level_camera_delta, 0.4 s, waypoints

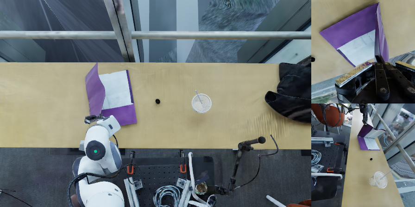R -250 1303 166, -14 88 46, -95 -24 18, 2. Camera 1513, 0 99 17, 100 0 0

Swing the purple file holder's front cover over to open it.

R460492480503502473498
